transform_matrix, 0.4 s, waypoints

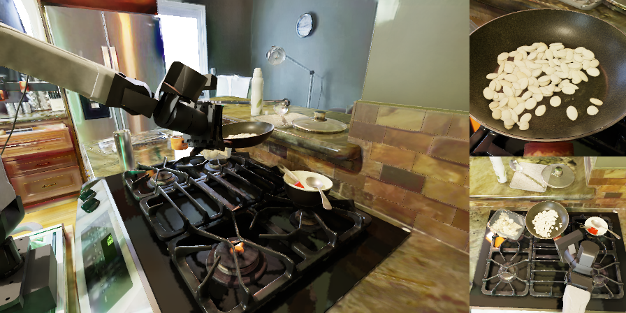R 460 -50 187, 83 40 -40, 47 -88 9, 27. Camera 173 -548 381, 53 77 -36, 82 -57 -1
matrix: 0.314 0.469 0.825 0.460 0.259 -0.879 0.401 -0.050 0.914 0.087 -0.397 0.187; gripper: 0.027

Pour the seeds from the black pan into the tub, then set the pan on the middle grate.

matrix: 0.323 0.468 0.823 0.461 0.257 -0.880 0.400 -0.051 0.911 0.082 -0.404 0.183; gripper: 0.000
